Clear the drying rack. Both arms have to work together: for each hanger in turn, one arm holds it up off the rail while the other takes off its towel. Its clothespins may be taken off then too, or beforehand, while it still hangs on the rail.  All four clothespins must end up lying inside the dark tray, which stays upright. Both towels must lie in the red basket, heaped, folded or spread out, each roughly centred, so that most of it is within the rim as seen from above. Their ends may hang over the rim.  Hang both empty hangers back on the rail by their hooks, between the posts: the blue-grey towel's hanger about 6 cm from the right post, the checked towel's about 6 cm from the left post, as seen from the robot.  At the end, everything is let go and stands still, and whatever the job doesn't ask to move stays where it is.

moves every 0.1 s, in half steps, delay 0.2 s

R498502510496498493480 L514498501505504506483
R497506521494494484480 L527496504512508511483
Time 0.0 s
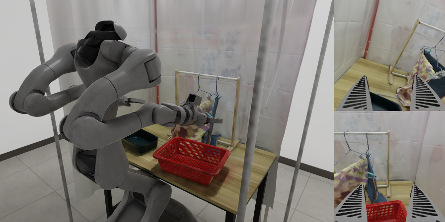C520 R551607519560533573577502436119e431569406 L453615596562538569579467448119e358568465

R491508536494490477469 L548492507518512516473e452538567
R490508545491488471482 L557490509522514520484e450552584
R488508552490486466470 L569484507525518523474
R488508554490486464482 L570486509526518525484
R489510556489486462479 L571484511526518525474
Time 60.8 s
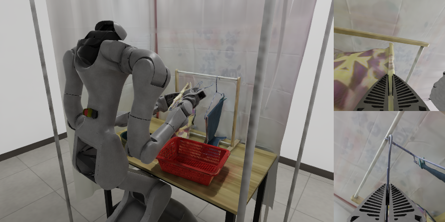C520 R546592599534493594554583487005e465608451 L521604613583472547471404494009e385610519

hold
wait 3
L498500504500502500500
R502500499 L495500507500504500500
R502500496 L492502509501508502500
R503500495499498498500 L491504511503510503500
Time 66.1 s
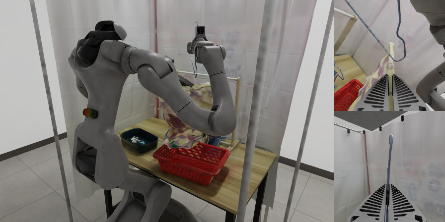C520 R534523581498497600600502502005e540589451 L530571529585531458488434426009e389585582

L525500487
L516498494498500501500
L515500496e508474519
L513502494500500503500e509470524
L513500500
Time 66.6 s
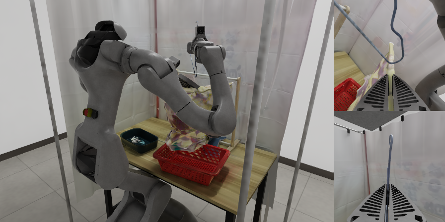C520 R534523581498497600600502502005e540589451 L536572524583534456489432428009e397582586

L512500498501500502500
L510500497
L510500497500500503500e507478515
L509500498e504476517
L509498505
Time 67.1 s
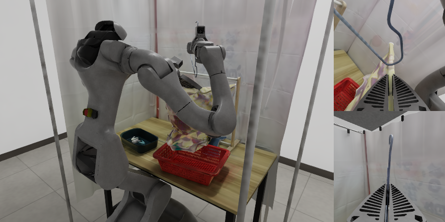C520 R534523581498497600600502502005e540589451 L538573521582535455490431428009e399578588

L508500501
L506500500
L505500503e501490507
L504502505e498490507
L504500507
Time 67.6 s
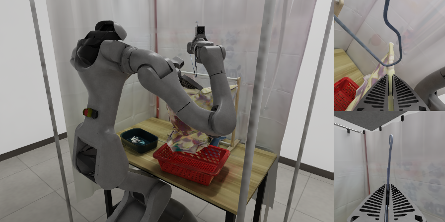C520 R534523581498497600600502502005e540589451 L539573520582535454490431428009e401575590

L502498506
L501500504
L501500504
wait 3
L504516502500498500508
L506534500
L506558495500498503500
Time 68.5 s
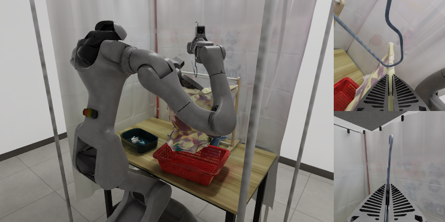C520 R534523581498497600600502502005e540589451 L540573521582536456490432428009e400575591

L505574493501498504500
L501550492
L498552491501500504500
L499568493
L497558490
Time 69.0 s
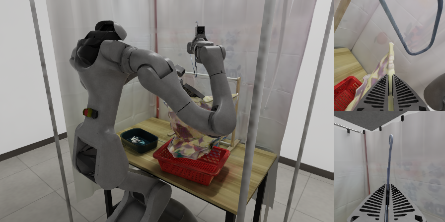C520 R534523581498497600600502502005e540589451 L542585522583537459493433426009e398579587

L492562491502502506500
L489572493505502506500
L489560493504502505500
L486562493504502505500
L485572494505504506500
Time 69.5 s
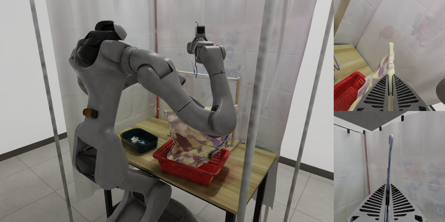C520 R534523581498497600600502502005e540589451 L542599522583540460495435424009e395583584

L486562493504504507500
L487560500504504505500
L487570503505504503500
L486562502e486516483
L487562503503502503500e485516482
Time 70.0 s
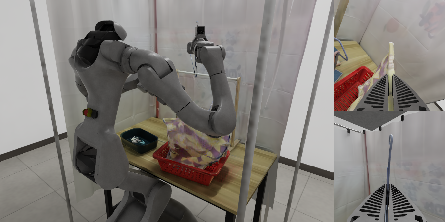C520 R534523581498497600600502502005e540589451 L541612523581543461495438421009e393584583

L488570507504502502500
L488562505
L491556511501502502500
L492562512503502500500
L492548509
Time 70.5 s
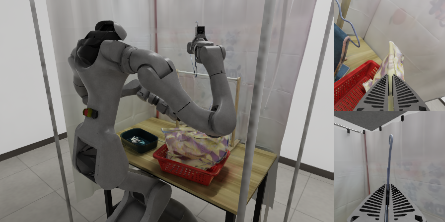C520 R534523581498497600600502502005e540589451 L539626526580546462495442419010e389587580

L492542506503500500500
L495542509504502499500
L494540508
L494532508503500500500
L495528507e491508489
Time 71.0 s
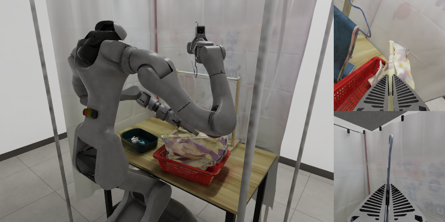C520 R534523581498497600600502502005e540589451 L538636530581546463493445417010e387587579

L494524502
L496520501500500500500
L497516500
L497514500
L496514498500500500500
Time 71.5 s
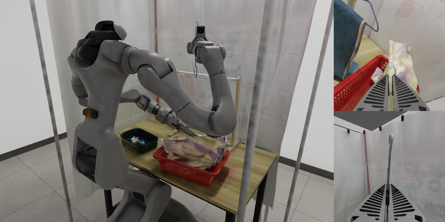C520 R534523581498497600600502502005e540589451 L538641532581546464493447416010e386588578

L496516498
L496516498502502499500
L496514498
L496508498500500500526
L497506497498500501526
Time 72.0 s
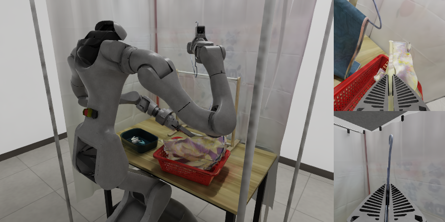C520 R534523581498497600600502502005e540589451 L538644533582546465492448415010e386588578

L496504495498500501516
L496504495
L498504494
L499502496
L497502497
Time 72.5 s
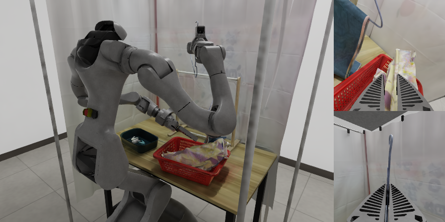C520 R534523581498497600600502502005e540589451 L537644533582546465493448415033e386588577

hold
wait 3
R493524501497500497500 L495488504500498500500
R487548500495498497500 L494474508500496497500
R477568501490496498500 L506472513503492495500
R477576501490498498500 L522476513502488493500
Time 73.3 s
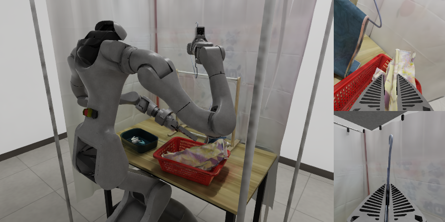C520 R534525581499498600600501502005e539590450 L537643533582545465493447415033e385588577

R477574501490498498500 L529476512502486493500
R476574499492498499500 L529482512504482489505
R477572501492498499500 L529486512505480488505
R474576501492496499500 L526492507504480489500
R482550500494498500500 L519492505504486492500
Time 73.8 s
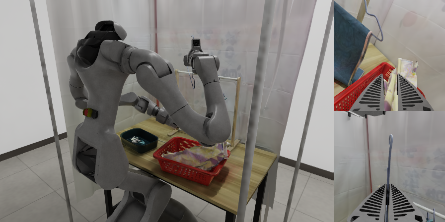C520 R530542582497506600600498503005e532595443 L542639536588541477500450413036e383591573

R482552500493498498500 L504490507504484492505
R480562501492498496500 L493488514507480489505
R476574499490498498500 L486490512507480489500
R480552498494498500500 L491494508504486492500
R483550504494500500500 L485492513505484491505e475516458
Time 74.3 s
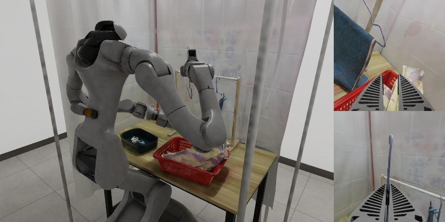C520 R525558582496513599600497504005e527597436 L543637539594534493510454412040e380596565

R481562511493502498500 L477490519508478488505
R483564511492504496500 L473490518508478488500
R488556526495512497500 L470490517508476488506
R492550543497518497500 L468490524510472487506
R495528538499514498500 L474494516507478489500
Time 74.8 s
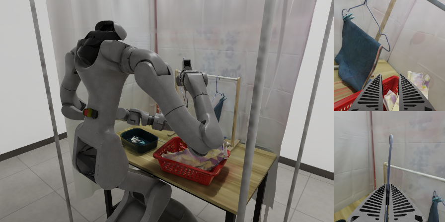C520 R521574585499520598600496502005e522599433 L539634543596525511521459411044e374600555

R505516546500520497500 L479494512504484492500
R509516560500526497500 L479492515506484492500
R505508561502524499500 L482494513506484492500
R510504565504526499500 L488496507503490495500
R508510569503528500500 L492496506502494496500
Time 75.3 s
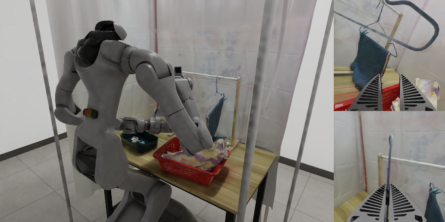C520 R520584596516522596599494485005e514606446 L533633547595516528532463413048e371603545

R504508564503526500500 L494496508502494496500
R504504557502524499500 L495498504
R501504548502520499500e430504559
R501502541503516500500e431502545
R494510534501512502500
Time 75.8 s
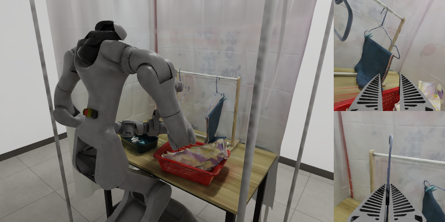C520 R522588611538521590592492463005e501609464 L531632548593513533536463414048e371604542

R495510525501508502500
R501502520501508502500
R503498516501508502500e454496517
R500498513e449496514
R496508511500504503500
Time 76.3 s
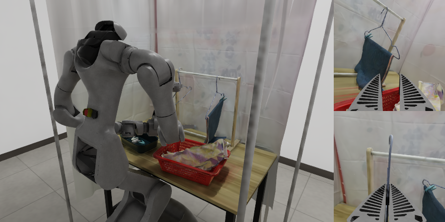C520 R522590618546521586589492454005e491609471 L531632548593513534536463414048e371604542

R505508509
R503504510500506500500
R503500510502506499500e469494510
R499496508e468496506
R495502504
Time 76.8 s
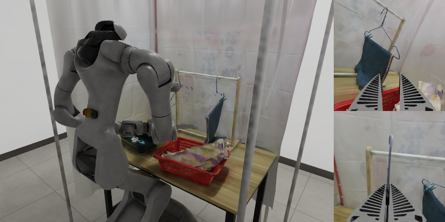C520 R523591620550521584587492451005e484608474 L531632548593513534536463414048e371604542

hold
R506500498
R506500498
R506500498
R504498499
R503498500
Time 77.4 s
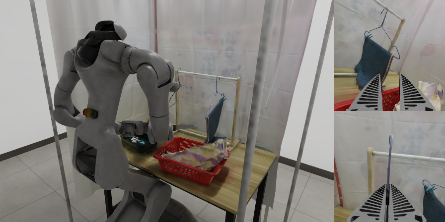C520 R522591621550521584587492450005e480607475 L531632548593513534536463414048e371604542

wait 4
R507500512
R515500524
R523496540
R527494551503500500500
R515494534e499490527
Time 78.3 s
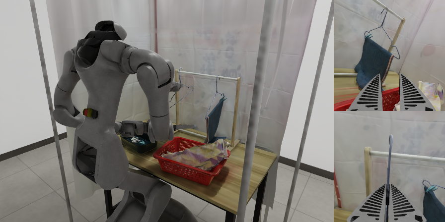C520 R524592624551521584586492450005e481607477 L531632548593513534536463414048e371604542

R512500529e500490521
R514506530
R516506528
R509508524
R504512517
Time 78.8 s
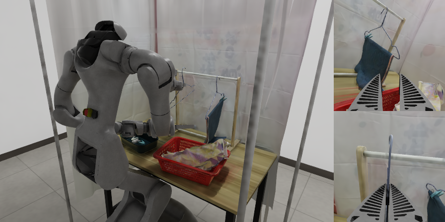C520 R529592632551520584586493450005e482605483 L531632548593513534536463414048e371604542

R503512513
R502508509
R502510506
R501512504
R500514503
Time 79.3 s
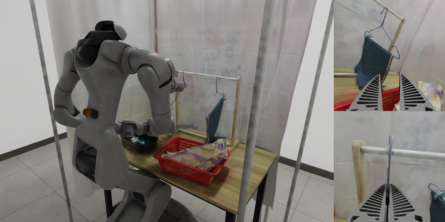C520 R531595635551520584586493450005e483604484 L531632548593513534536463414048e371604542

R498510501
R498510501
R497510500
R497508500500500500535
R496506501500500500535
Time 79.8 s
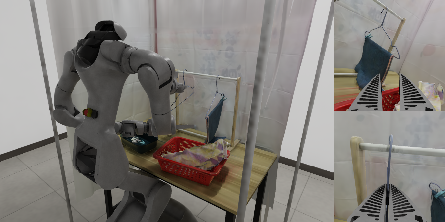C520 R531596636551519584586493450005e484604484 L531632548593513534536463414048e371604542

R496506501498500501522e511500501
R497504500e511500501
R496500501
R496502501
R496500501
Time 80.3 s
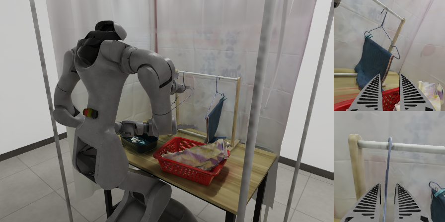C520 R531597636551520584586494449038e484604484 L531632548593513534536463414048e371604542

hold
hold
hold
hold
hold
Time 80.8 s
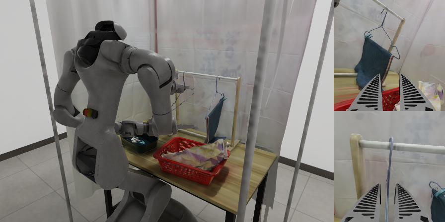C520 R531597636551520584586493449038e484604484 L531632548593513534536463414048e371604542

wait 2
R491492486
R481486471
R476482452
R475478440
R485488458
R500492456500498503500 L501498502
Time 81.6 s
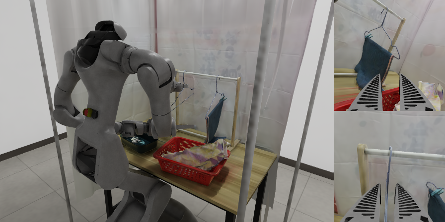C520 R527593629551520584586493449038e483606480 L531632548593513534536463414048e371604542

R511486441
R515486443500498503500e491512461 L501498502
R525492445501498504500e493510461 L505488509504498502505
R538492439500498506500 L509478516505498503505
R541490434500498506500 L513474518507498502500
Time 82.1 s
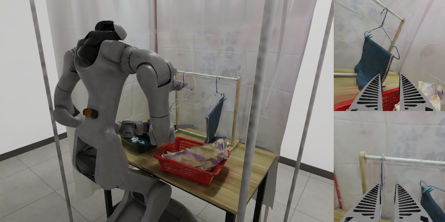C520 R527588617549520585587495451038e482608472 L531632549593513534536463414049e371604542

R526496457 L507482515
R526498457500498503500 L511472522508496504506
R534494448500496506500 L517458533511494507506
R543488436501496504500 L521446537512494505500
R528494456 L515460527510496502500
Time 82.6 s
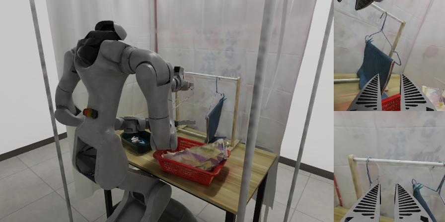C520 R535585605546521586588499453038e484610465 L533626553592513537540469414054e373604543

R531498456500498503500 L517458530511496504500
R537496448501498507500 L522450539512494505500
R545494439501500507500 L526436546515492506500e534510503
R528500458 L519456531511496504500e524508498
R532506460501504504500e507502471 L524462529508496504500
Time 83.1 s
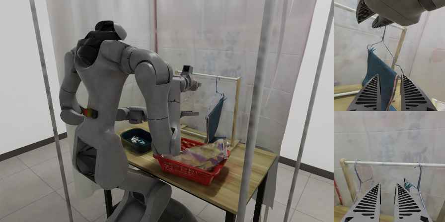C520 R544581592543522588589503455038e487611458 L538615561589513543545479413056e378605546

R544506453504506507500e505502462 L533460540509494505500
R559504443506510508500 L540448550512492505500
R534504463504506505500 L527462532508494504500
R537512466504508507500 L531468534505494503500
R552512459506512510500 L543470542507492505500
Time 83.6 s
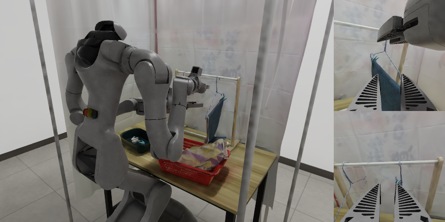C520 R554582581545521587587509452038e488612451 L544605569586514548550487414056e388607547

R561516451509516511500 L552464550508492506500
R538514468506510508500e487498475 L537472534505496503500e553504495
R538516471504510507500 L535474533505496503500e549502490
R545514467504512507500 L536484530504494505500
R543512467505512506500 L537480532504494505500
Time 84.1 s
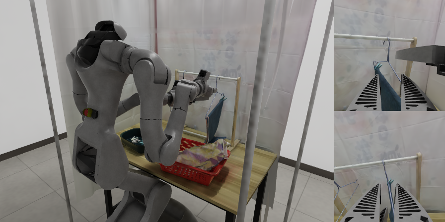C520 R564584573551520584582517446038e483611446 L553598579583514554555494417056e402608549

R533512475504508505500 L530480530504494505500
R526510481503506503500 L521484522
R520506483503506503500 L515488518
R517506486503504503500 L513492518501498502500
R518506487 L514494514503498503500e521500490
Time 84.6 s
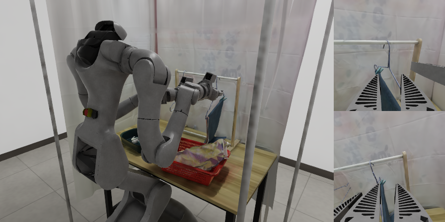C520 R571586568556520581578522441038e481611445 L560595584581515557558497419056e412607548

R515504490501504502500 L512494511e518500487
R512504490 L509496508
R512504490501504502500 L508500509501498502500
R512504490 L508498509
R517504489500504503500 L508494509
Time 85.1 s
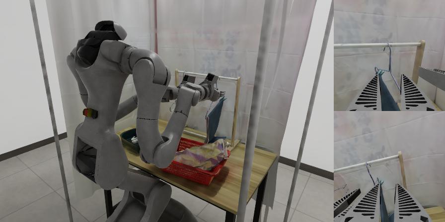C520 R573586566557520580576523440038e480611444 L563593587580515558559499419056e416606547

R514504491 L505494506
R509502492 L504498505
R508502494 L501500504
R508502494
R506502495
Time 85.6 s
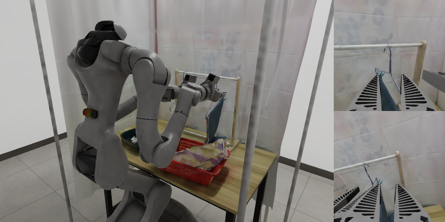C520 R574587565558520579575524439038e480611445 L564593588579515559560499420056e417606548

R506502495
R505502496
R505500496
hold
hold
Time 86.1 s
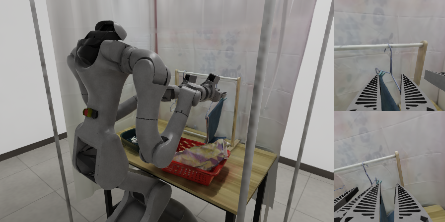C520 R575587565558520579575524439038e480611445 L564593588579515559560500420056e418606548

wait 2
L512504508500498500500
L525506518500496500500
L539506530500494500500
L545504538502492499500
L545502538502492499484
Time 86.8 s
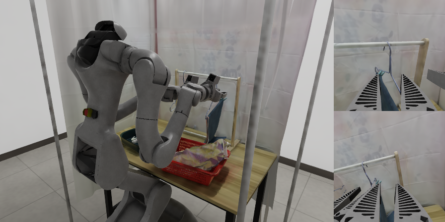C520 R575587564558520579575524438038e480611445 L568595590578516560561500421056e421605548

L542500535502494499484
L530496527500496497492
L522496520
L512496511502500499462
L504496505502500499462
